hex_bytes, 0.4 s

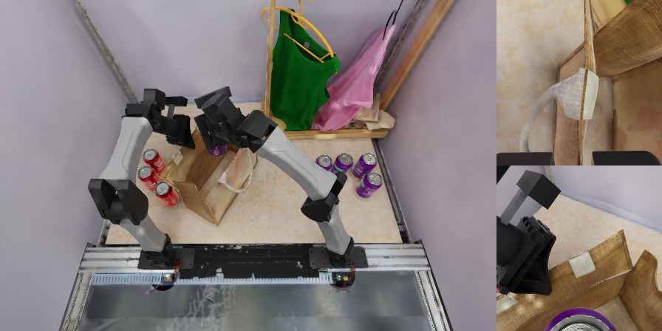R -117 623 467, -47 60 65, 84 7 54, 62. L -224 730 505, 53 79 31, 83 -39 -41, 3. Camera 942, -3 86 50, 100 3 0

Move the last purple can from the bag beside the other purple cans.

7C6BCA5486AD7B28F2626800800800800800800FFF
